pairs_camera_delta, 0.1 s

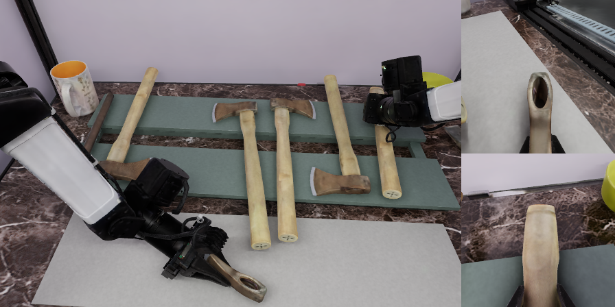R 365 -108 840, 17 -13 98, 98 14 -16, 28. L -9 202 566, 82 58 -1, -47 66 -59, 15. Camera 562, -1 -71 -70

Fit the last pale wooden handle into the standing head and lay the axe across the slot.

R: position x=-10 y=-16 z=-59 rotation rx=+0.5 ry=-0.2 rz=+2.4 grip=-28 | L: position x=-4 y=+4 z=+2 rotation rx=-0.9 ry=-2.4 rz=+1.2 grip=-15
